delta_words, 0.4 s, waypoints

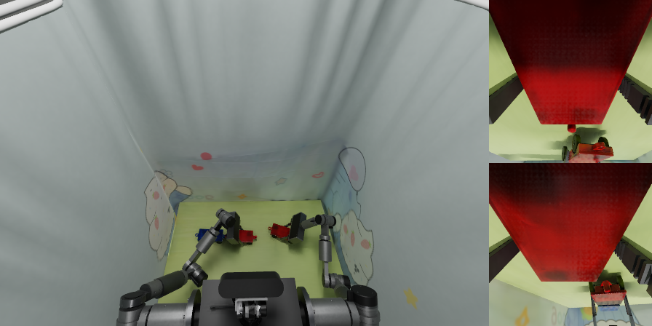R 241 1228 508, -45 88 15, -32 0 -95, 75. L -17 1235 487, 34 94 -1, 4 0 100, 75. Camera 1271, 0 75 66, 100 0 0

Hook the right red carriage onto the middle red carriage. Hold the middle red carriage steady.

R right 1 up 8 away 1 tipaway 0 close 15 L close 16
